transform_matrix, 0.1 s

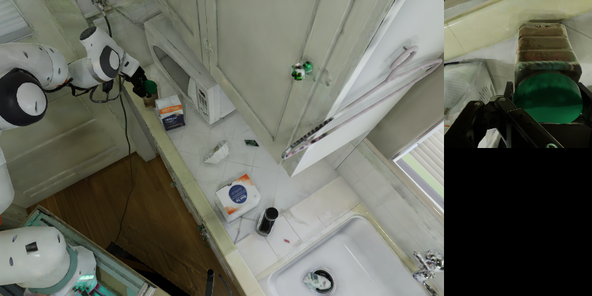R 693 225 105, 22 -28 -93, 76 64 -1, 64. Camera 182 -440 1084, 39 23 -89, 50 -87 0
matrix: -0.605 0.764 0.224 0.693 0.712 0.645 -0.278 0.225 -0.357 -0.009 -0.934 0.105; gripper: 0.064

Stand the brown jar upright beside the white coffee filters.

matrix: -0.605 0.762 0.231 0.693 0.709 0.647 -0.279 0.225 -0.362 -0.005 -0.932 0.113; gripper: 0.024
